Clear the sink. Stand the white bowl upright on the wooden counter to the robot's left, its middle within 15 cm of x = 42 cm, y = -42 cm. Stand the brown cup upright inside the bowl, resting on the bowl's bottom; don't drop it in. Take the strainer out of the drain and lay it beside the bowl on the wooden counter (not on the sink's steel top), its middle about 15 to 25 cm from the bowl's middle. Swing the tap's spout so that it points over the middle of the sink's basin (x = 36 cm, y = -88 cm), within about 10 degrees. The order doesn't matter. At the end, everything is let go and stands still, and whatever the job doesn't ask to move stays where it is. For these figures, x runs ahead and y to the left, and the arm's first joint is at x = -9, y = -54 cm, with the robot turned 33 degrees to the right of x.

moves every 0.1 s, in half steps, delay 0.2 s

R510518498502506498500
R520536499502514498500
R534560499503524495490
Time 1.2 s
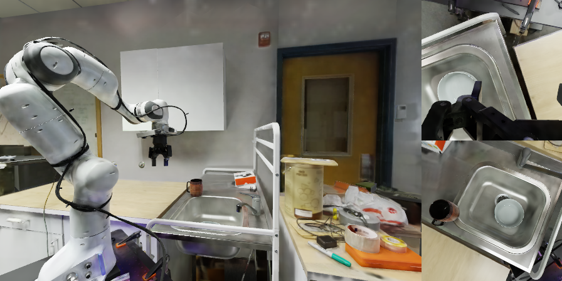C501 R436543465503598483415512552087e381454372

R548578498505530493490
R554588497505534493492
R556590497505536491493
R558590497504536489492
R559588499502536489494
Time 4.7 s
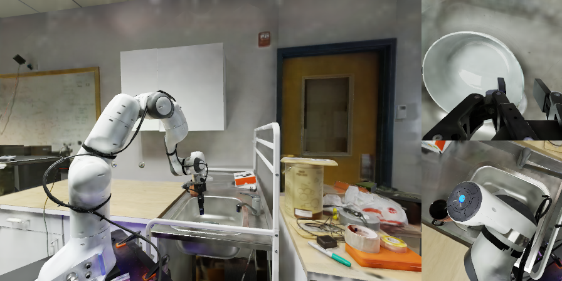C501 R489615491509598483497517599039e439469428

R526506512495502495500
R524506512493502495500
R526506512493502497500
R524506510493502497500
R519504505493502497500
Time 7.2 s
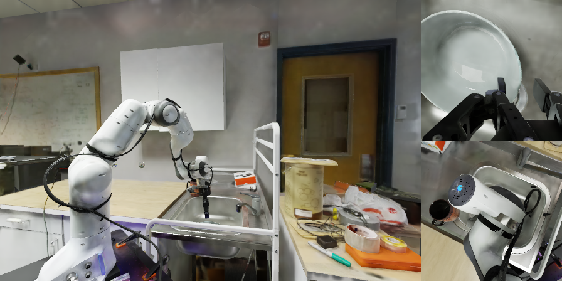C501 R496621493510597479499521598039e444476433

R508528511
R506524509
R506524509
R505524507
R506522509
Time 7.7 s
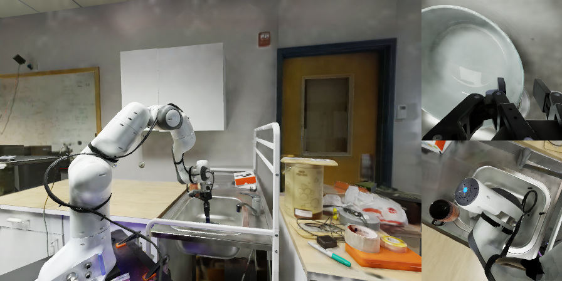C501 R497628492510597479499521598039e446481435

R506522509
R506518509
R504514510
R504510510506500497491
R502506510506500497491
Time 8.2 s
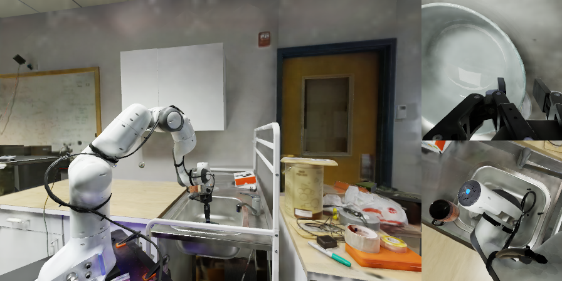C501 R498631492510597479499521598039e447482436

R502504512506500499493
R502504512
R502504510
R501504508
R501504504
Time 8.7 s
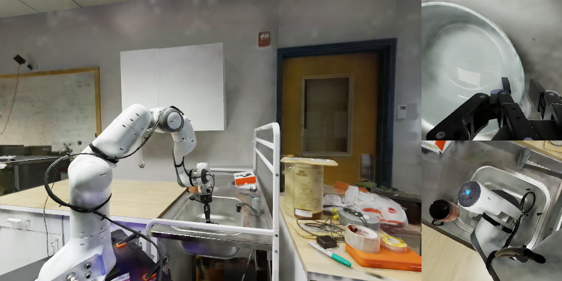C501 R498631492510597479499521598029e447483436

hold
hold
hold
R498498498500500500470
R498498498500500500470
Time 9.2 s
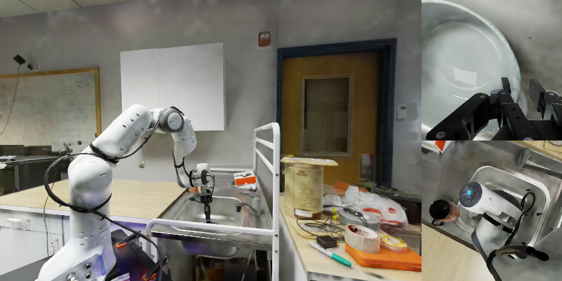C501 R498632493511598481499519598029e448483437

R498498498500500500472
R498498498500500500482
R498498498500500500491
R498498498500500500493
R498498498500500500493
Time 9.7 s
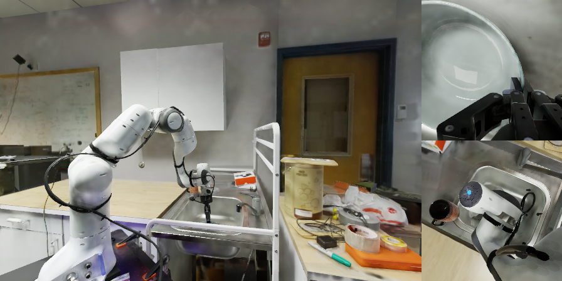C501 R499632493511598481499519598007e448483437

R498498498500500500493
R498498498
R498498498
R498498498
R498498498
R498498498
R498498498
R498498498
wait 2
R498476498
R498452500500498500493
R485422494500482500493
R470398489500468500493
R456384479498454500493
R449378470498446500493
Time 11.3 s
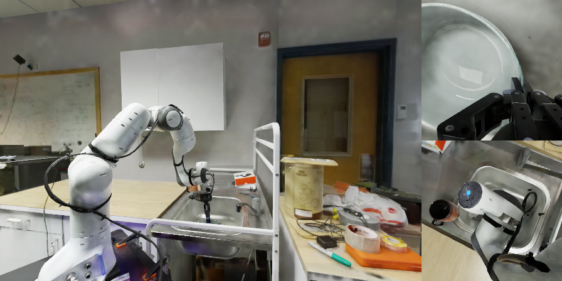C501 R498630493511598482498519598006e447481436

R447380462498442500493
R451384457498440498493
R453386457497438496493
R455388457499438496493
R455388459499438496493
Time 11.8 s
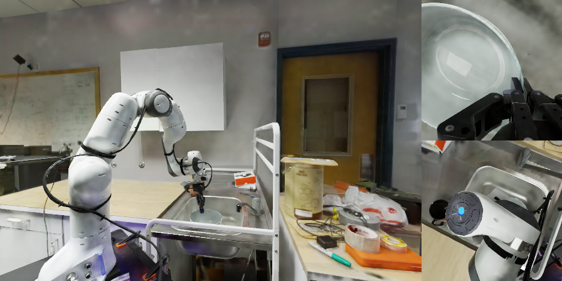C501 R488613491514598486469518593006e437468427

R455386461499438496493
R449388460499440496493
R443390459499440496493
R434404456501444496493
R428416453501450496493
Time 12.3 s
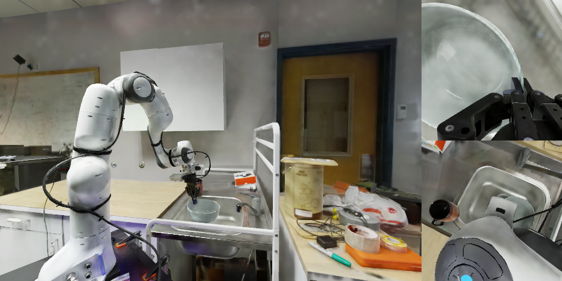C501 R478596485518598493435518574006e421455413

R430430453501456496493
R424444456501462494493
R419454462501466494493
R414460467503468493493
R436464478503476495493
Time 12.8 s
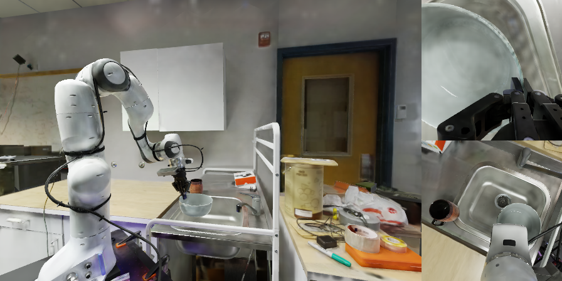C501 R463587477519598498417517553006e403450401

R435466496503480495493
R433468511503484495493
R421470525503484495493
R435472525503486495493
R435472535501490496493
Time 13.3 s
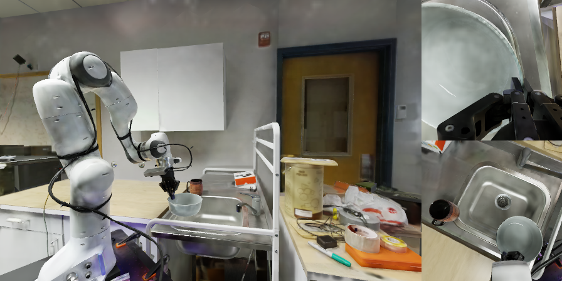C501 R449585473520598500412518543006e392450392

R434472541501494496493
R423474553
R437474547
R436474553
R435472561
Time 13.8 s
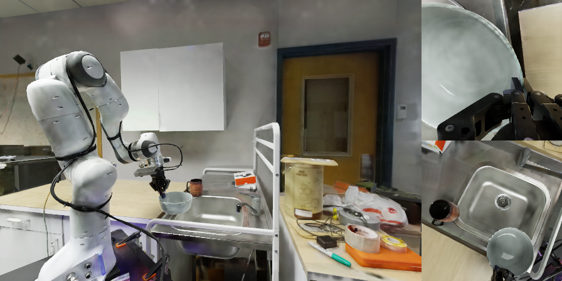C501 R435585477521598503409518538006e388450389

R426474571
R436476565
R432480568
R429484572
R419484578
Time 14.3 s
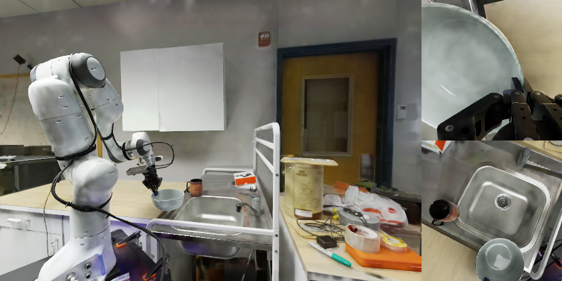C501 R423584484522597504410519538006e387450390

R432484570
R432484570
R433484572
R426484579
R436484569
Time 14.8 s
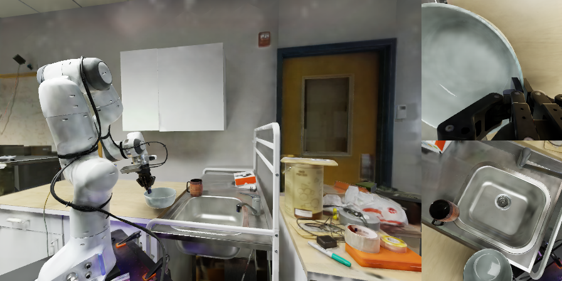C501 R411584492521598504410518539006e388450396

R435484571
R433484574
R424484579
R435484571
R433484574
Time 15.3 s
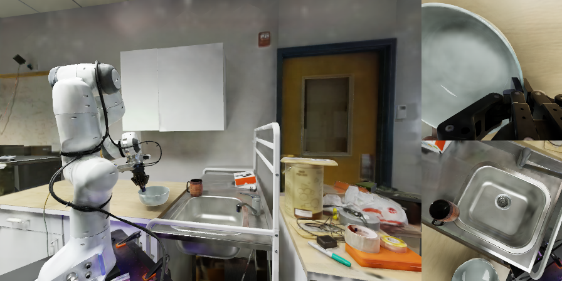C501 R398585501521598504409518538006e392451403

R431484576
R424484581
R436484571
R433484574
R433484576
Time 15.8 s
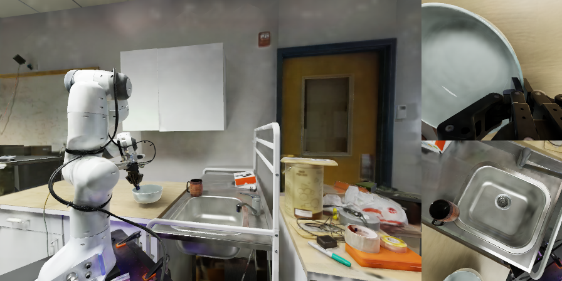C501 R386585510521598504409518538006e398452413

R424482583
R437482573
R441492572
R450500569
R454504568
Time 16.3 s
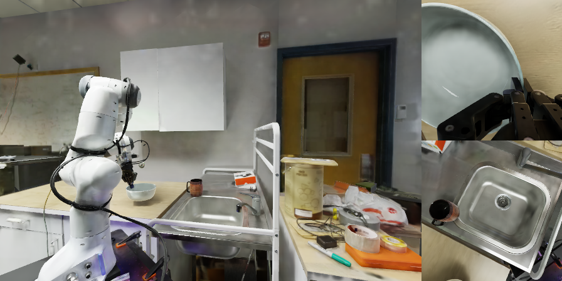C501 R373585518520598504409517537006e402456424

R462504563
R476508552
R489510544
R498510539
R503508534
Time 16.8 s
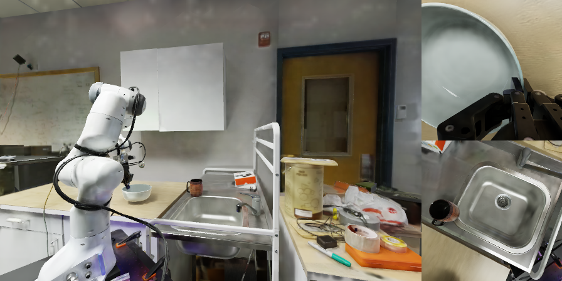C501 R364589524519598503409517537006e403461433

R503504534
R503498534
R503498532
R503504530
R504504528
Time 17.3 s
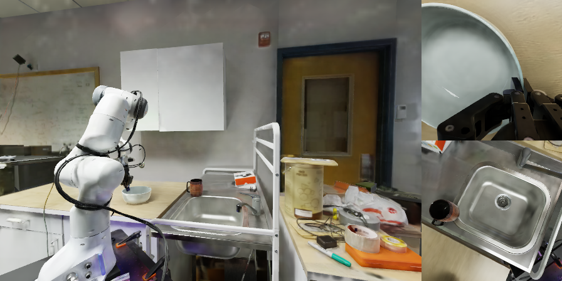C501 R363592525519598502409517537006e404464437

R504506526
R504506526
R504504526
R504504526
R504504526
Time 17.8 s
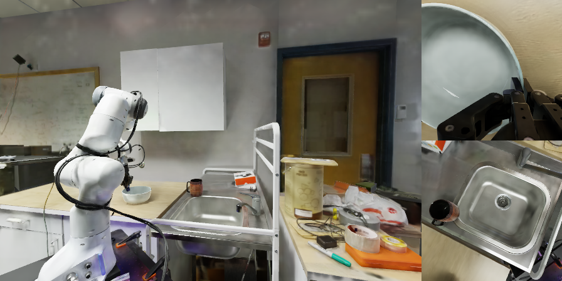C501 R363592525520598503409518538006e403464438

R504504526
R504504524
R501502518
R498500512
R497500505
hold
